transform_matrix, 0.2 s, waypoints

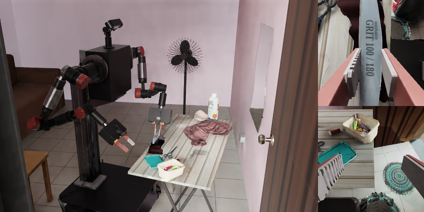R 317 -404 150, 78 1 -62, 0 -100 -1, 70. L 346 -61 75, 2 -49 -87, -100 -7 2, 21. Camera 950 -1673 888, -32 88 -34, 94 35 0
right matrix: 0.623 0.001 0.783 0.317 -0.008 -1.000 0.007 -0.404 0.783 -0.011 -0.622 0.150; gripper: 0.070
left matrix: 0.070 -0.997 0.022 0.346 -0.868 -0.071 -0.491 -0.061 0.491 0.015 -0.871 0.075; gripper: 0.021

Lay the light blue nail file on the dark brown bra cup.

right matrix: 0.622 0.001 0.783 0.317 -0.007 -1.000 0.008 -0.404 0.783 -0.011 -0.622 0.150
left matrix: 0.060 -0.998 0.023 0.344 -0.866 -0.064 -0.496 -0.083 0.496 0.010 -0.868 0.077; gripper: 0.011
